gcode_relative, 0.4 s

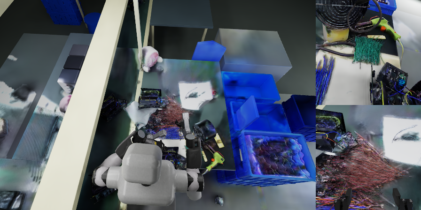R 464 -215 167, 80 13 -59, 17 -99 1, 70. L 260 -104 91, -7 -76 -65, -96 -12 25, 3. Camera -84 -41 1376, 49 1 -87, 6 -100 2

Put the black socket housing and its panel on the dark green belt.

T2 G91 G1 X23.7 Y24.8 Z29.3 A0.1 B-0.3 C3.2 S0.0
